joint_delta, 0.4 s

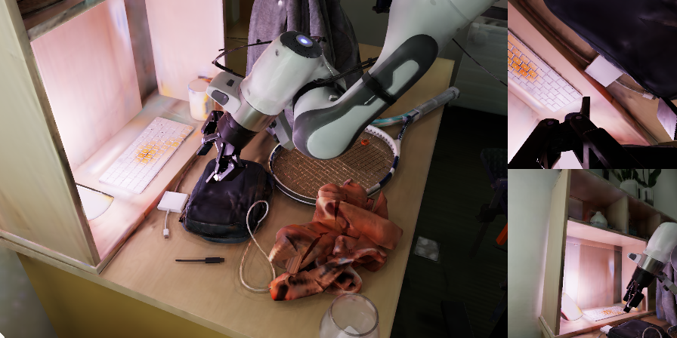R joints 6 42 -8 -98 -4 171 -26, 795 -18 134, 52 -8 -85, -41 85 -33, 66. Camera 648 722 761, 5 -76 -65, -100 -7 0

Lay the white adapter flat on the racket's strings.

R494609495675581429638501
